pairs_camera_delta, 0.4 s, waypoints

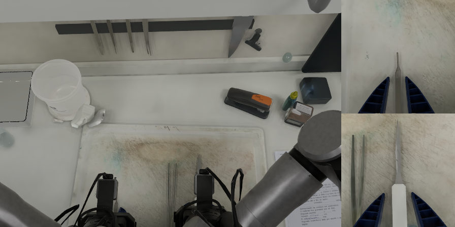R 70 233 832, 1 -3 100, 100 2 0, 43. L -139 245 829, -1 -5 100, 100 -2 0, 26. Camera 881, 0 -41 -91

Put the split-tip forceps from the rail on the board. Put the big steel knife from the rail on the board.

R: position x=+0 y=-6 z=-10 rotation rx=-0.2 ry=-0.2 rz=+0.1 grip=+1 | L: position x=+0 y=-4 z=-12 rotation rx=-1.1 ry=-0.3 rz=-0.8 grip=+2
